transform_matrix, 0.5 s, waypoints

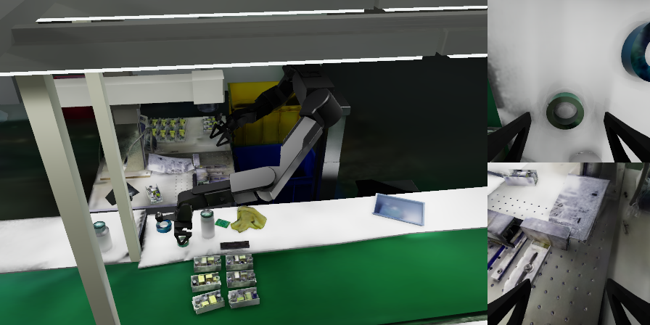R 406 -187 102, 76 28 -58, 35 -94 1, 80. L 572 379 20, 18 0 -98, 5 -100 1, 80. Camera 455 1631 1210, -9 -82 -56, -99 10 0
right matrix: 0.541 0.352 0.764 0.406 0.211 -0.936 0.282 -0.187 0.814 0.009 -0.581 0.102; gripper: 0.080
left matrix: 0.983 0.046 0.175 0.572 0.046 -0.999 0.001 0.379 0.175 0.007 -0.984 0.020; gripper: 0.080

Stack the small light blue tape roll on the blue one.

right matrix: 0.544 0.349 0.763 0.405 0.209 -0.937 0.280 -0.187 0.813 0.007 -0.582 0.102
left matrix: 0.985 0.043 0.164 0.568 0.043 -0.999 0.004 0.384 0.164 0.003 -0.986 -0.004
